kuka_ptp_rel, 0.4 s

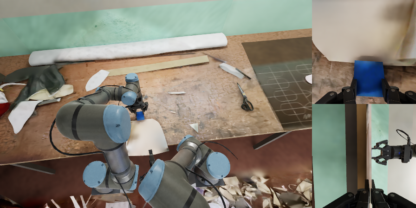R joints 47 -128 -137 -94 41 89, 138 34 4, 99 13 1, -1 0 100, 4. L joints -97 -105 -118 -62 85 166, 401 97 27, -29 -4 -96, -14 99 0, 44. Camera -128 -5 1039, 51 -1 -86, -6 -100 -2

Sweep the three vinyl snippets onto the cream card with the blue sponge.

R: PTP_REL {A1 0.90, A2 1.12, A3 -0.04, A4 -1.11, A5 0.95, A6 0.05}
R: GRIP(0.0)
L: PTP_REL {A1 -1.65, A2 2.91, A3 2.76, A4 -5.55, A5 -0.42, A6 -1.57}
L: GRIP(3.6)
